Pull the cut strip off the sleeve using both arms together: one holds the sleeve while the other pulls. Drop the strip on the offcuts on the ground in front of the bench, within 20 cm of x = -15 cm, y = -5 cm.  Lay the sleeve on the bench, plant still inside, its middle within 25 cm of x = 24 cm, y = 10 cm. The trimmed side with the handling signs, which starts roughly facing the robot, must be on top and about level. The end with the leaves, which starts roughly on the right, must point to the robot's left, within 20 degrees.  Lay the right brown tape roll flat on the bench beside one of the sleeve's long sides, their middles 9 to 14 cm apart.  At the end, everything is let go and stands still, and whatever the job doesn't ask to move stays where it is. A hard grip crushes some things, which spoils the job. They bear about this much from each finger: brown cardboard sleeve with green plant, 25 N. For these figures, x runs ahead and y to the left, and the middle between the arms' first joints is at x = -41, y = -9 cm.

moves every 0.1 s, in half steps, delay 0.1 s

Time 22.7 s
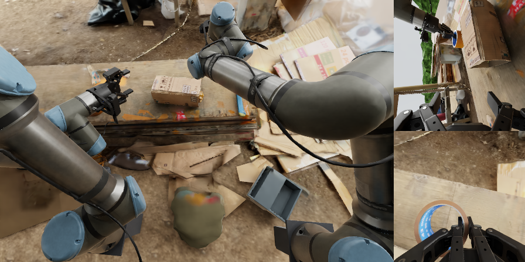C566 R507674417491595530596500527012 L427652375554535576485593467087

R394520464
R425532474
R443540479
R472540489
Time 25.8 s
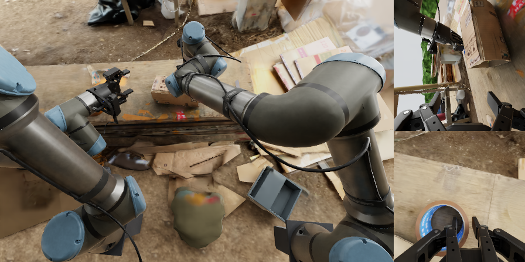C566 R486683409491595530596500527032 L427652375554535576485593467087

R506452485
R514424469498500499540
R523408458498500499540
R535394444500500500540
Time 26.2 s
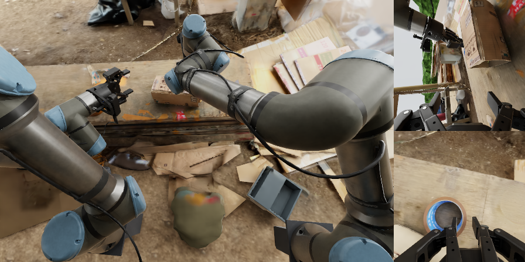C566 R488673406492595529596500527040 L427652375554535576485593467087

R540392437500500500540
R543398437500500500527
R541404440500500500514
R532432456
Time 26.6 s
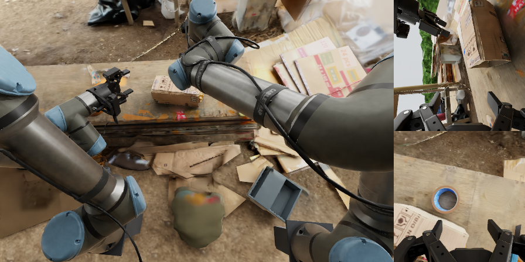C566 R495654395492595529596500527087 L427652375554535576485593467087

R523452469
R510480485
R505492491
hold
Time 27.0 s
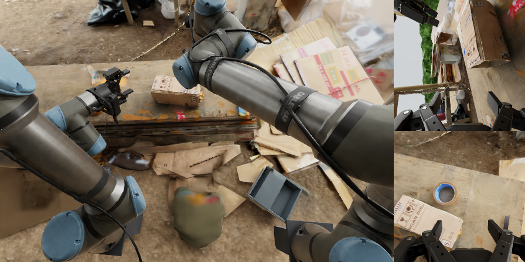C566 R498646390492595530596500527087 L427652375554535576485593467087

hold
hold
hold
hold
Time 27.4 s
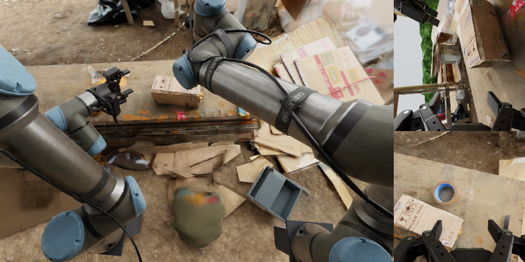C566 R498646390492595530596500527087 L427652375554535576485593467087

hold
hold
hold
hold
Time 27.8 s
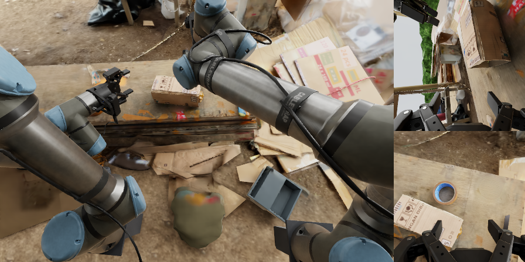C566 R498646390492595530596500527087 L427652375554535576485593467087

hold
hold
hold
hold
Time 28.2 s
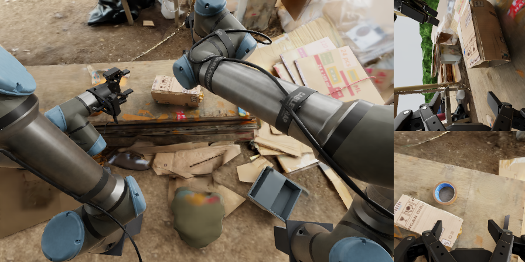C566 R498646390492595530596500527087 L427652375554535576485593467087

done
